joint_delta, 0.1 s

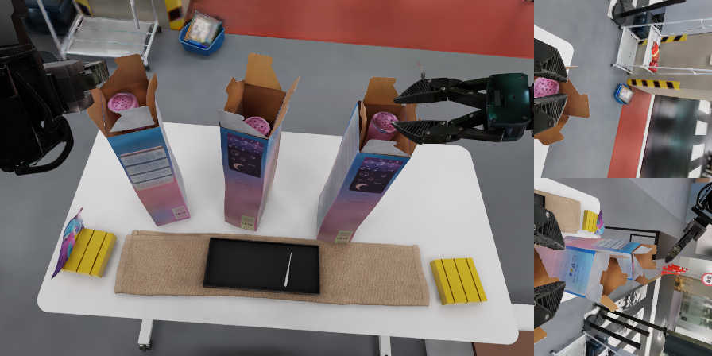R joints 55 -109 -67 -87 -75 6 65, 524 -227 513, 23 90 -38, 97 -18 18, 38. L joints -141 60 -115 -113 148 20 64, 581 255 524, 82 9 -56, 15 -98 8, 15. Camera 156 2 937, 50 -5 -86, -1 -100 5

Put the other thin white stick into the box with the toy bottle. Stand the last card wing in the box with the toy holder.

R471505494481557488539493 L455538486526433687440501
